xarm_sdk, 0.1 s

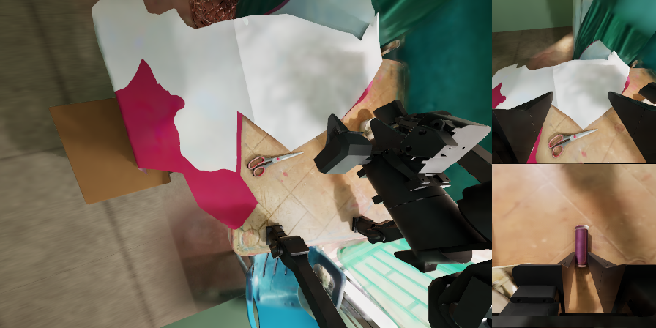R 293 -124 18, -39 -2 -92, -6 100 0, 17. L 354 195 299, 79 -2 -61, -1 -100 2, 86. Camera 298 445 515, -7 -25 -97, 2 -97 25
right.set_servo_cartesian([293.3, -124.0, 18.1, -179.9, -22.7, -176.8])
right.set_gripper_position(167)
left.set_servo_cartesian([353.9, 194.8, 299.1, 178.1, -52.3, 1.2])
left.set_gripper_position(850)

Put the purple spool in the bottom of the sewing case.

right.set_servo_cartesian([293.5, -125.4, 31.6, -179.8, -22.6, -177.1])
right.set_gripper_position(0)
left.set_servo_cartesian([353.9, 194.8, 299.3, 178.1, -52.4, 1.2])
